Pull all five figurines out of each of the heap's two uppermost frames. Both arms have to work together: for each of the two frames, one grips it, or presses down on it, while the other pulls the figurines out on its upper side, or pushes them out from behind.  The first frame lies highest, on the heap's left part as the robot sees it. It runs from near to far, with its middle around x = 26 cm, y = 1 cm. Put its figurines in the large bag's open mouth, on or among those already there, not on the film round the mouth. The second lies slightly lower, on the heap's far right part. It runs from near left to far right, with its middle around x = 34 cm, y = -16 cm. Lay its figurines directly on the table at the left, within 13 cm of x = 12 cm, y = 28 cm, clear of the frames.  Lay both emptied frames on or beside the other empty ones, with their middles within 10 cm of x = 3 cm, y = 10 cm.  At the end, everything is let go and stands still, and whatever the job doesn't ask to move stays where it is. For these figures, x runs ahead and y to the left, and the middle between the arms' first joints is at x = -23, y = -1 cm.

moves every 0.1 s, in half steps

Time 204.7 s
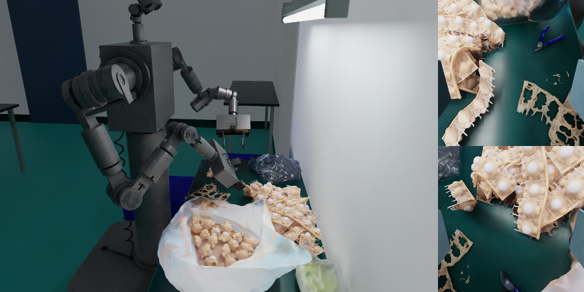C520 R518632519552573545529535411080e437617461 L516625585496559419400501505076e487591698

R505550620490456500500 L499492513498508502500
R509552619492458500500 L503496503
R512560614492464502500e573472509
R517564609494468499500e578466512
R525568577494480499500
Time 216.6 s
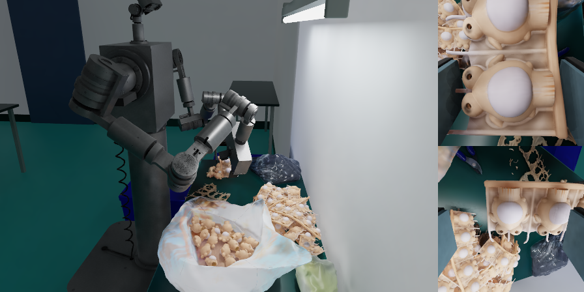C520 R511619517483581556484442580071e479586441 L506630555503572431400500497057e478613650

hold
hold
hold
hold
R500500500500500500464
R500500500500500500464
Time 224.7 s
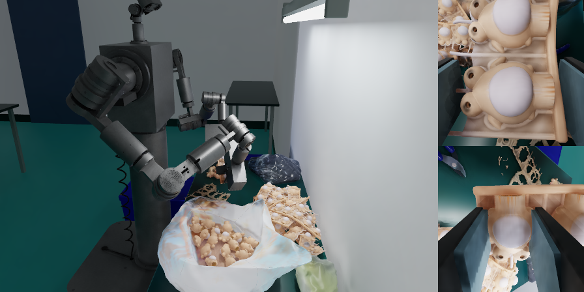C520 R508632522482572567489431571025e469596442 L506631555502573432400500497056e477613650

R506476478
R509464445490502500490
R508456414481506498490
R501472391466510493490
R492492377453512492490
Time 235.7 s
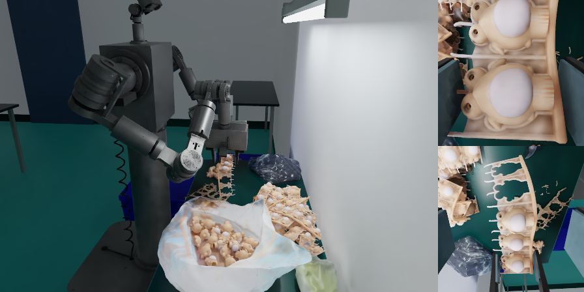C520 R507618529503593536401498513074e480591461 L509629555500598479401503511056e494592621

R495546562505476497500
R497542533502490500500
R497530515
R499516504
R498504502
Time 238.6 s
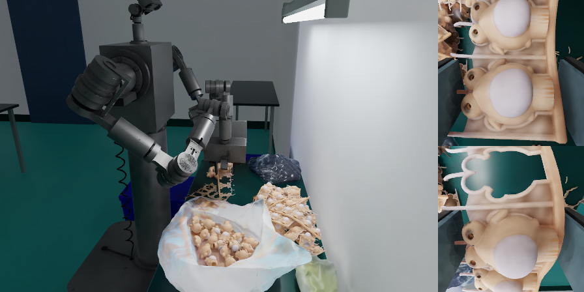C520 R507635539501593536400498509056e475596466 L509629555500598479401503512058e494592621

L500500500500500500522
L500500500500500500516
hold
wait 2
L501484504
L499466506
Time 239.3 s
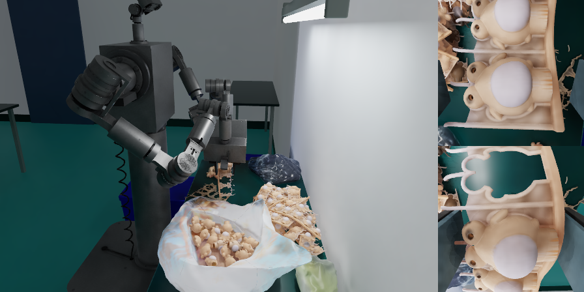C520 R507635539501593536400498509056e475595466 L509627556500598479401502512077e494592622

L501452512492498502500
L500448520486496503500
L501476533464490504500e499544582
Re506494489 L499504541446486506500e471586629
R500500500501514504490e504496491 L499520551448486507500
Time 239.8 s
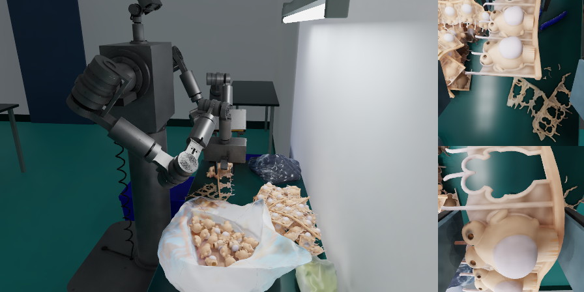C520 R507635539501593536400498509056e476595465 L509619561499589455400502505077e493599635

R501500496500526508490 L497520544451486509500
R498500498502554520490 L497516533465490508500
R500498498502578530490 L497512523480494504500
R498496498503586534490 L500506508492496500500
R498496498504592536490 L499504504
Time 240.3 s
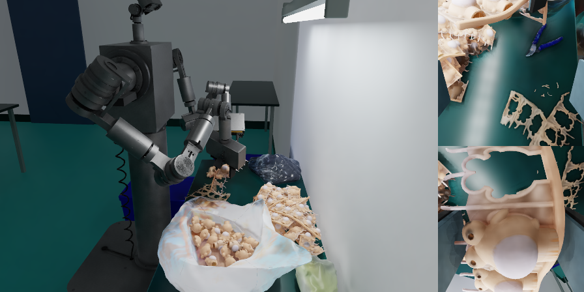C520 R507634537502593536430476567056e472599469 L509622568500573432400498497077e479612654

R496498499504594538490
R496496499502594536490
R498496500502594536490 Le500500502
R498494502504594536490e488508521 Le494504493
R497494505504594536490e492504518 Le495502495
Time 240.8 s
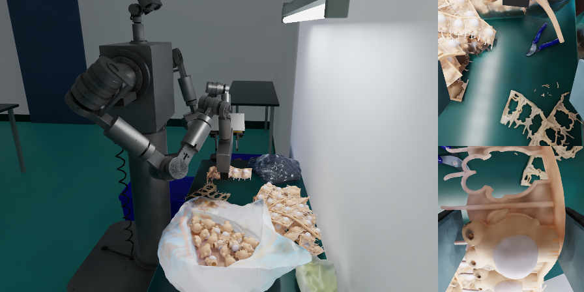C520 R507633536502593536521465591056e467602478 L509622568500573432400498497077e481611657

R501494506504592536490 Le497502497
R500494510504592536490 Le495502497
R498492511502594536490 Le495504495
R498492511504594536490 L498506490e491506486
R501492512503592534490e494498522 L495514478e485510479
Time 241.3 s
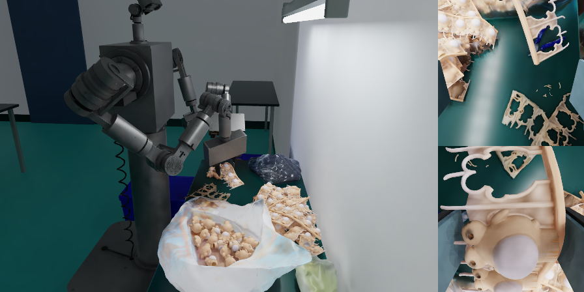C520 R507632537502593536588481543056e463603487 L509623568501573432400499497077e481611657

R500492510502578530490e506496501 L491530457
R501494506501564524490 L489542441
R503496505501542516490 L490544445
R501496506502524508490e510498488 L494542454
R502498502501512504490e512498479 L498532470
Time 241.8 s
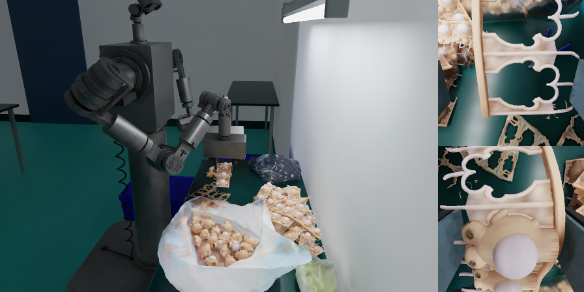C520 R506631539501593536600502491056e463603488 L508633555501573432400498497077e476613648

L498520482
L500508492
Le492502491
Le492502493
hold
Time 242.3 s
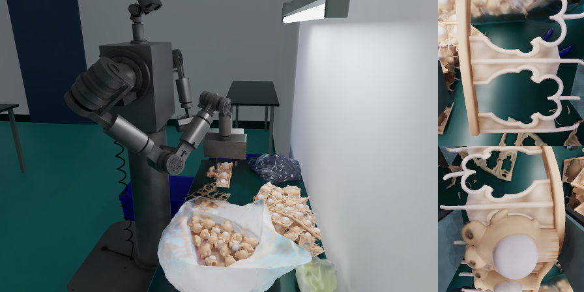C520 R507631539502593536600502491056e464602486 L508635553501573431400498497077e475614646

hold
hold
L498502500500500500460
L498502500500500500460
L498502500500500500460
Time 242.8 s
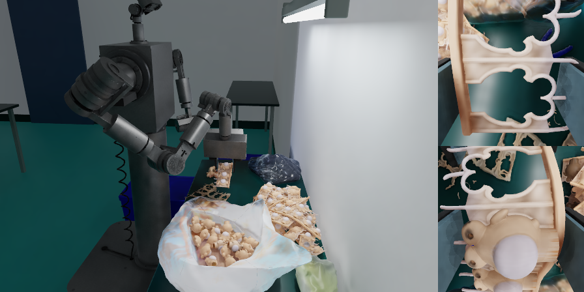C520 R507631539502593536599502490056e464602486 L507635553501573432400498497057e474614646

L500500500500500500460
L498502500500500500460
L498502500500500500460
L498502500
L498502500
hold
L498502500
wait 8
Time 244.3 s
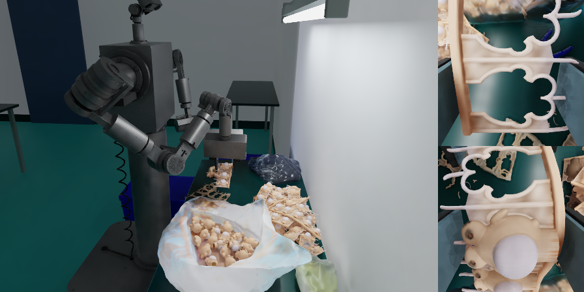C520 R507631538502593536599502490056e464602486 L507635552501573431400498496056e474614646

R500500500500500500515
R500500500500500500515
R500500500500500500511
hold
hold
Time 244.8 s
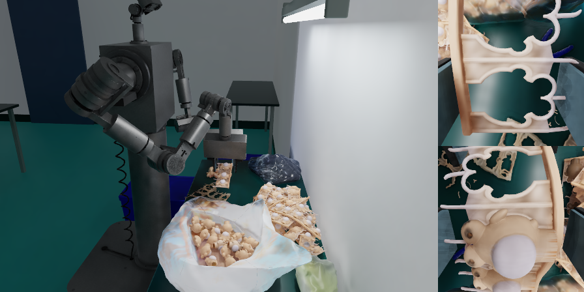C520 R507631538501593536600502491071e464602486 L507635552501573431400499497056e474614646

hold
R499482494
R499466488
R501444475500496498500
R499426467499490496500
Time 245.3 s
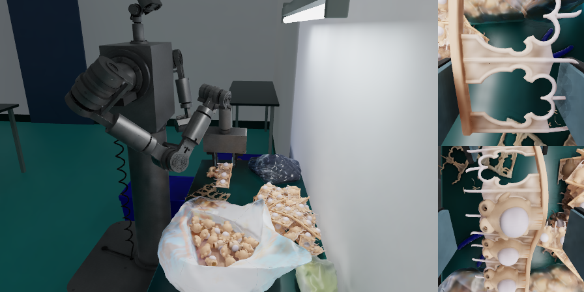C520 R507622534501593536600501493071e468600485 L507635552501573431400499497056e474614646

R501446469498470490500e542472468
R500474471497450486500e540478450
R501496465494436483500
R499504467494428481500
R497508468493426479500
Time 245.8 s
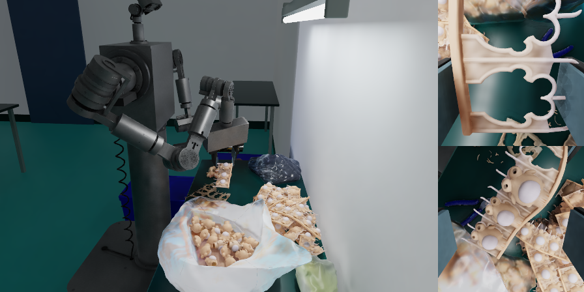C520 R505618527496595531587488547071e476594475 L507635552501573431400499497056e474614646

R497508468495426478500e522482442
R499508467494426481500e521478444
R500510463492426481500
R500508469494432483500
R498508472496438482500
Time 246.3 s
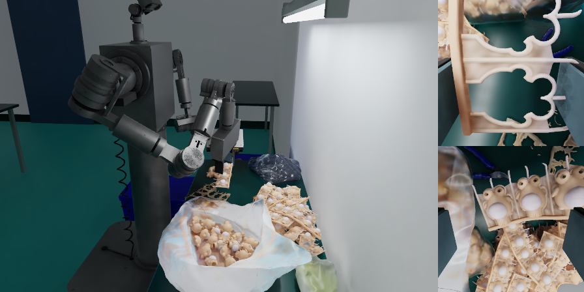C520 R505620519494597523535480592071e480590465 L507635552501573431400499497056e474614646

R497528484497456486500
R497546495496470493500
R496544501498484498500
R497534505
R498518502
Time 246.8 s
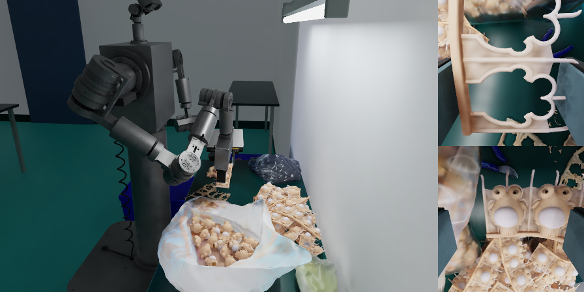C520 R504628519495598521515480597071e478592461 L507635552501573431400499497056e474614646

R500504500
R500500500
hold
hold
R500500500500500500464
R500500500500500500464
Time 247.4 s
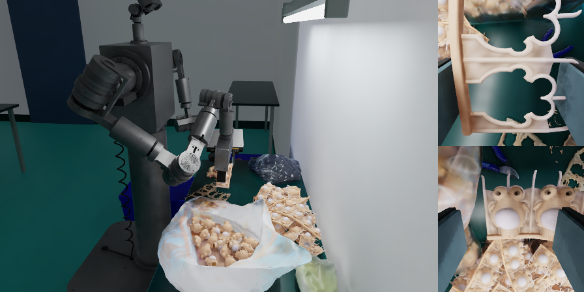C520 R504629519495598521515480597057e478593461 L507635552501573431400499497056e474614646

R500500500500500500478
R500500500500500500494
hold
hold
hold
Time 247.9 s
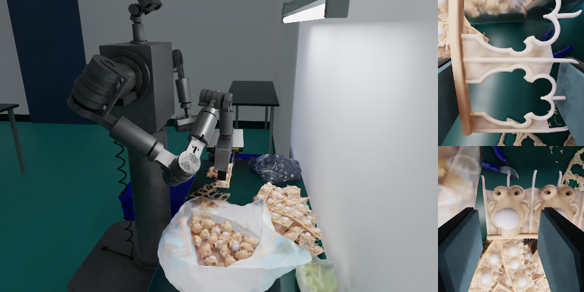C520 R504629519495598521515480597036e478593461 L507635552501573431400499497056e474614646

hold
R500510500502502500500
R500522500
R497536503502502500500
R497546507
R497536505
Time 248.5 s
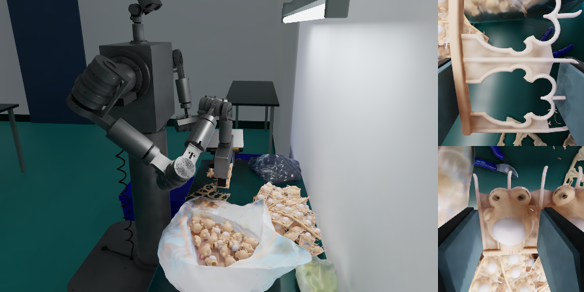C520 R504636520496597523516478596036e474596460 L507636553501573432400499497056e474614646

R497522503
R498510502
hold
hold
hold
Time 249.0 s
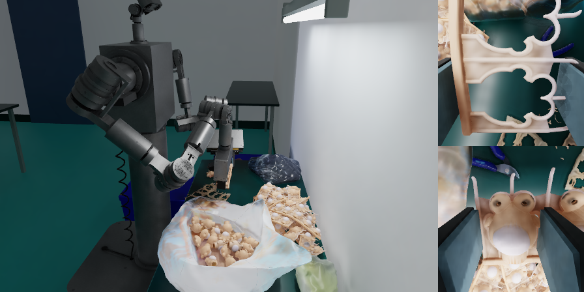C520 R504638520496597523516478596036e473597460 L507636553501573432400499497056e474614647

R500500500502500500465
R500500500502500500465
R500500498500500500478
R500500500500500500478
R500500500500500500478
R501486496
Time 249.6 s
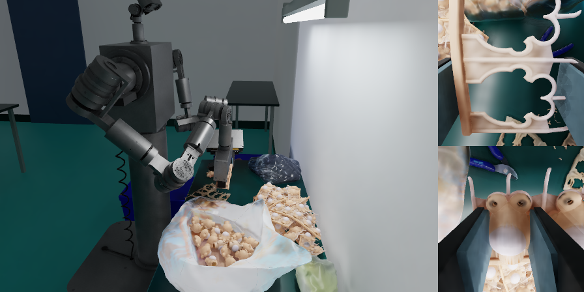C520 R504638520496597523516477596023e474597459 L507636553501573432400498497056e474614647

R500470492
R500450473
R500438455496498499490
R496456423491494496490
R490478398487492495490
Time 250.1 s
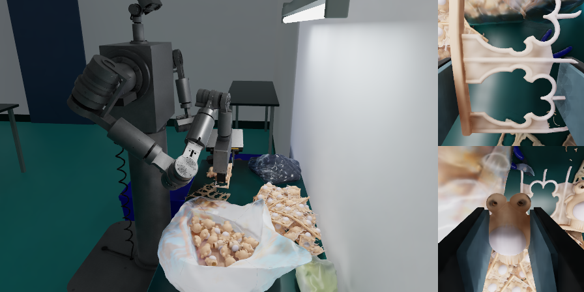C520 R503627507497598518513483598023e476593453 L507635552501572431400498497056e474614646

R485488383485492495490e482506445
R484488381485490495490e476506444
R483498383485490497490
R482504379485492497490
R479536394489494496490
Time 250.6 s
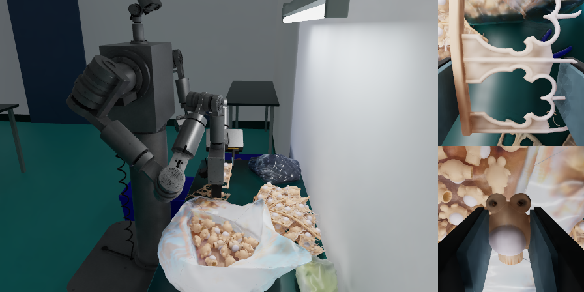C520 R499627476499600504503496600023e469594437 L507635552501572431400498497056e474614646

R479564410491496498490
R478574437494498501490
R481572461e434532479
R487552478e454528496
R492532490
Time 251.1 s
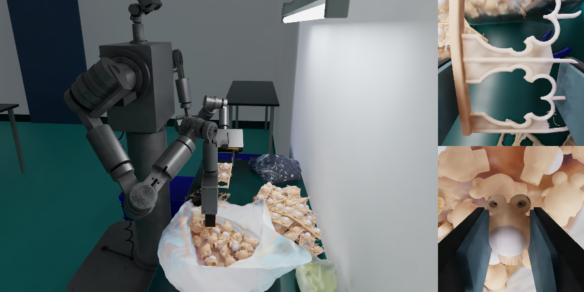C520 R495642464499600501501499600023e454600428 L507635552501572431400498497056e474614646

R495514495
R498504498
hold
hold
R500500500500500498514
R500500500500500498512
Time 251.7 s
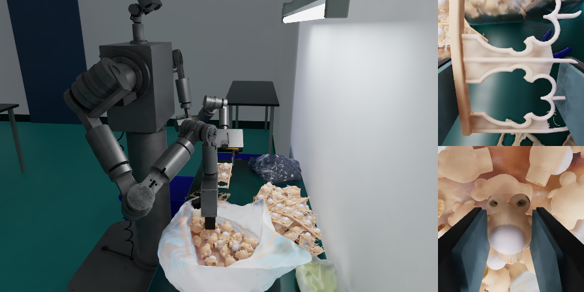C520 R494644463500600501502499600031e452601427 L507635552501572431400498497056e474614646

R500500500500500500508
hold
hold
hold
R507486503
R514472507
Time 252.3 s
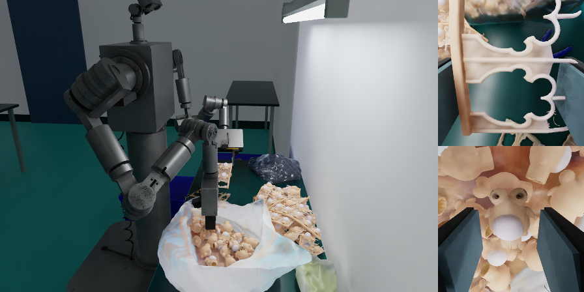C520 R495642463500600500502500600036e455600428 L507635552501572431400498497056e474614646

R535440519
R549414528
R551412556512502497500
R544422579520504500500e566476561
R524452603531508500500e537502566
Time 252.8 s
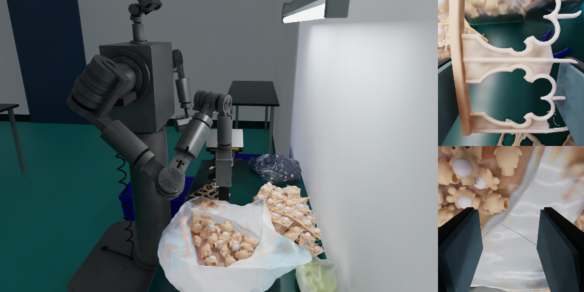C520 R505623477500599511505489599036e470594439 L507635552501572431400498497056e474614646

R509478625541510499500
R497496629543510501500
R495500628543510501500
R493504626542508503500
R492506624542508503500e459548568
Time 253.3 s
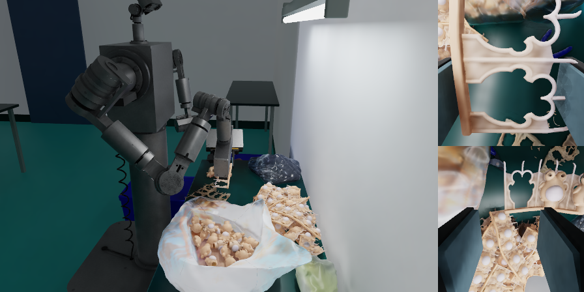C520 R505621511502588548513452587036e467602452 L507635552501572431400498497056e474614646

R495522599529508502500e455542559
R495538579516504501500
R496536546506500501500
R497526523
R500512508
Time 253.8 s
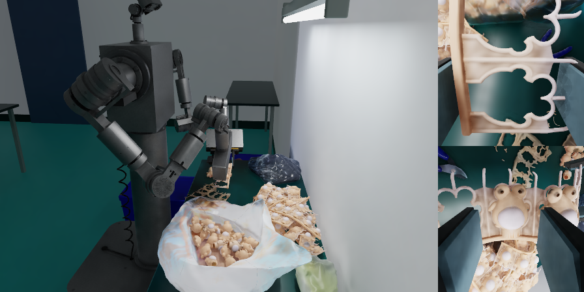C520 R505628525503582558516443580036e459609461 L507635552501572431400498497056e474614646

R498504502
hold
hold
R500512510
R500524520500502502500
R498526521
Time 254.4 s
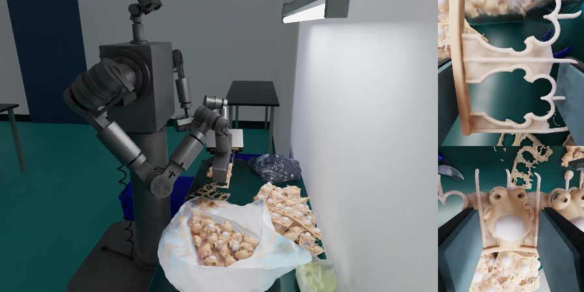C520 R505631527503582558517443580036e458609462 L507635552501572431400498497056e474614646

R498524519
R498514509
R498504502
hold
hold
R501506504
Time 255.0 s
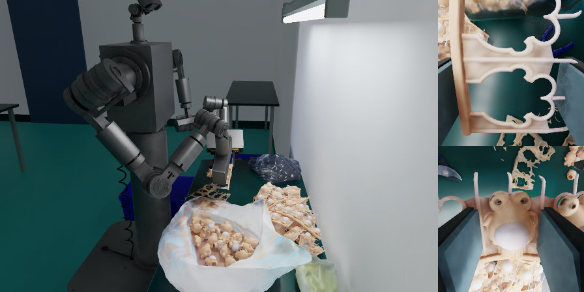C520 R505634529503582557518443580036e457610463 L507636553501573432400499497056e474614647

R499510506
R499506504
hold
hold
hold
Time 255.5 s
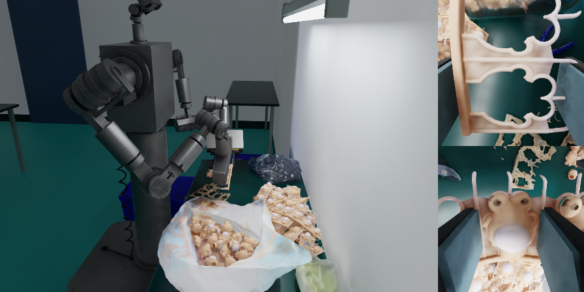C520 R505635530503582557518443580036e456610464 L507637554501574433400498496056e474614647

R500500502500500500465
R500500502500500500465
R500500500500500500479
R500500500500500500481
R500500500500500500481
R500500500500500500481
R500486490
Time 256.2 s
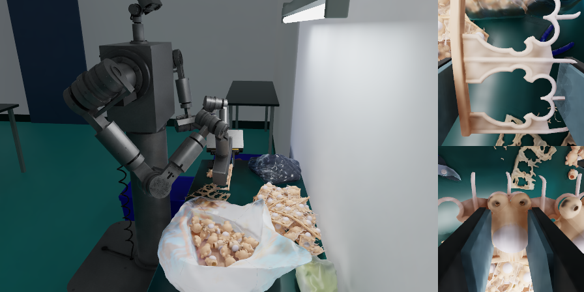C520 R505635530503582557518443580021e457610463 L507636553501573432400498497056e474614647

R498470480
R504456444494498499490
R510448412485496499490
R522466385473494498490
R527486371462492496490
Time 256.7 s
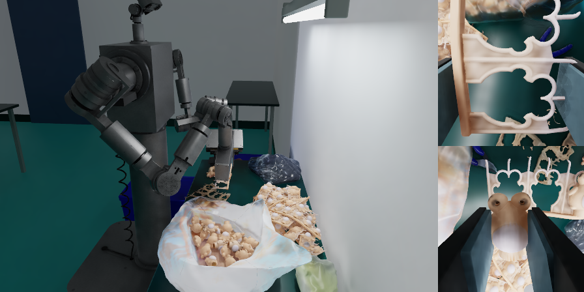C520 R507626510501589545513455588021e466604455 L506636553501573432400498497056e474614647

R529490367458490497490
R529490367461490498490
R528494365461492498490
R524496366461492498490e516468460
R516526376467492497490e489492459
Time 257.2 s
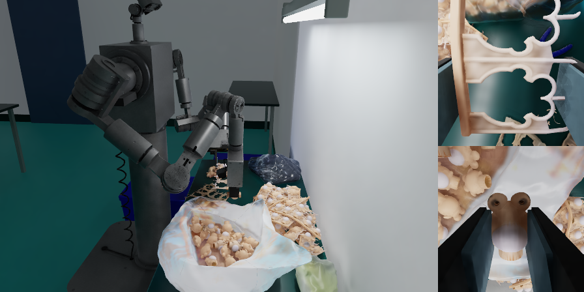C520 R513626475500599510504490599021e472594442 L506636553501573432400498497056e474614647

R507556390473494498490
R493574422484498501490
R486580452
R486560472
R490538482
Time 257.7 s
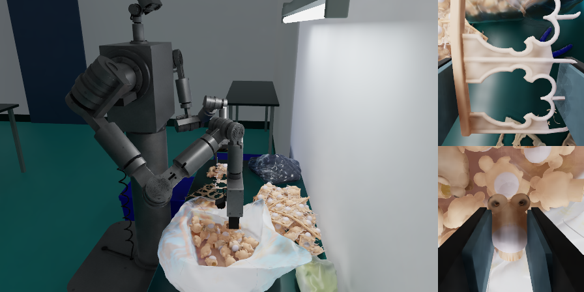C520 R512642460500600501502499600020e463598434 L506636553501573432400498497056e474614647

R496516493
R497504497
hold
hold
R500500498500500500514
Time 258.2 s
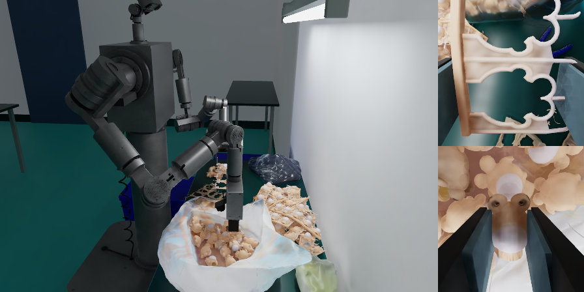C520 R512643459500600501502499600022e462598433 L506636553501573432400498497056e474614647

R500500498500500500514
R500500500500500500509
hold
hold
hold
R503484503
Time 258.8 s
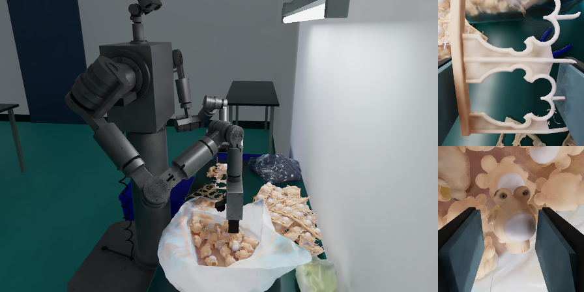C520 R512643459500600500502500600034e463598434 L506636553501573432400498497056e474614647

R504468509
R511432520
R515404530
R515400558506500499500
R509408582512502497500
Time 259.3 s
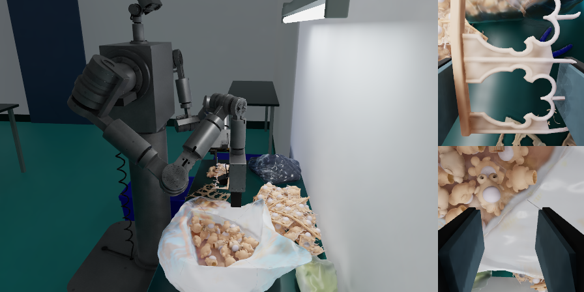C520 R514623468499600503503497600034e473592440 L506636553501573432400498497056e474614647

R498440605518502498500
R489470621524504499500
R485486628527504500500
R483492629527504500500
R481494629527504500500
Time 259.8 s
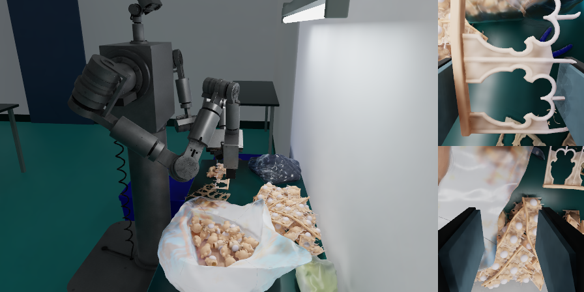C520 R511616497500597522507478597034e478593456 L506636553501573432400498497056e474614647

R481496629527504500500
R480496627525504501500
R480498625525504501500
R485518599519502502500
R489538574511502502500e480518511
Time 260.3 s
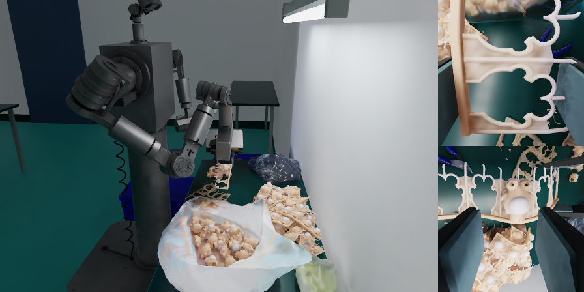C520 R507617531502589545511455589034e473598472 L506636553501573432400498497056e474614647

R495538542e490510490
R499530516
R499516506
R498504500
hold
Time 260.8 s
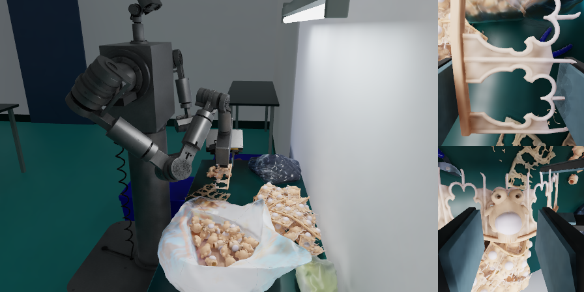C520 R506622535501589545511455589034e471600471 L506636553501573432400498497056e474614647

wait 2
R504516507502500500500
R505532515504500501500
R501536514
R499530513e497502484
R499516506e502498483
